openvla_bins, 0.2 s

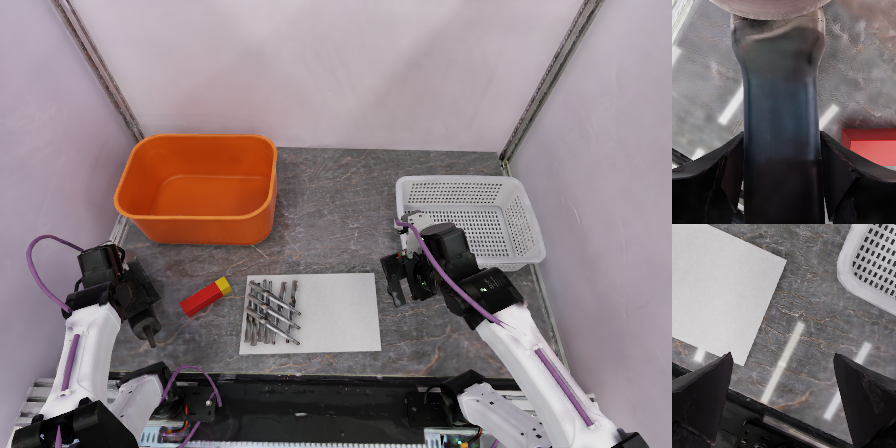R 150 115 788, -29 -7 95, 90 -35 25, 83. L -448 181 865, -33 10 94, 80 -49 34, 56. Camera 913, 1 -55 -84

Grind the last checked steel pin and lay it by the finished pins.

128 128 128 128 128 128 251 128 137 139 127 129 127 51
